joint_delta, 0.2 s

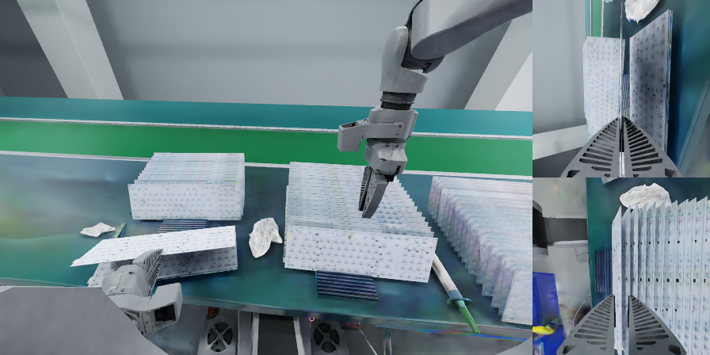R joints 53 -43 -141 -114 59 -49 60, 144 -215 198, -17 3 -98, 98 -11 -17, 22. L joints 159 -9 -3 -154 90 -1 -14, 76 289 112, 89 14 -42, -42 -6 -91, 3. Base. Camera -235 26 568, 81 0 -59, 0 -100 0

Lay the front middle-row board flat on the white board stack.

R500501499500503501493502 L498500500505500501502497
